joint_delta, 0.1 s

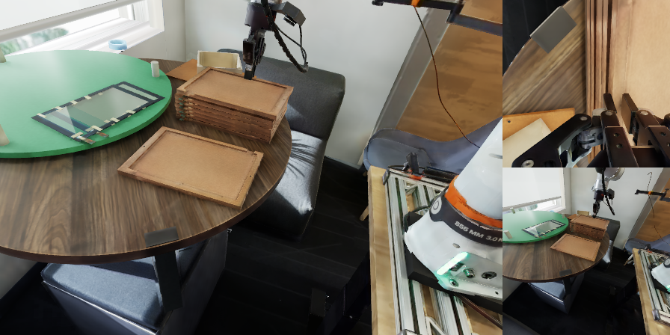R joints -23 17 -5 -109 18 117 -40, 536 -218 87, -2 29 -96, -3 96 29, 14. Camera 295 485 391, 21 -74 -65, -93 -36 12

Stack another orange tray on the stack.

R500505502505505502492487
